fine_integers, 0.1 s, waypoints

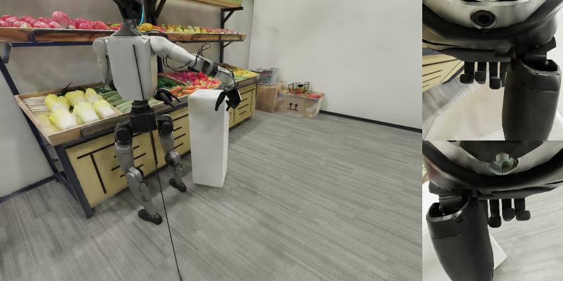R 130 -430 330, 7 51 -86, 76 -58 -28, 96, tips -28 55 190, -27 168 196, -32 92 126, -46 99 117, -68 102 119. L 253 -104 319, -18 -95 -27, -98 18 2, 99, tips -66 -52 183, -69 -167 190, -57 -90 120, -69 -97 107, -91 -102 104. Camera -945 -453 694, 87 8 -48, 9 -100 0
13048,-42980,32998,-24156,-10990,-3992,9600,-2802,5531,18998,-2748,16776,19647,-3168,9206,12632,-4585,9864,11725,-6808,10189,11881,25319,-10376,31875,12587,-14901,9347,9900,-6550,-5224,18336,-6850,-16707,18952,-5703,-9024,12028,-6946,-9701,10653,-9091,-10231,10367

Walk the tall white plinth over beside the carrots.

14176,-43904,34527,-24443,-11153,-4344,9600,-2802,5531,18998,-2748,16776,19647,-3168,9206,12632,-4585,9864,11725,-6808,10189,11881,24913,-11635,31969,12383,-15029,9192,9900,-6550,-5224,18336,-6850,-16707,18953,-5703,-9024,12028,-6946,-9701,10653,-9091,-10231,10367
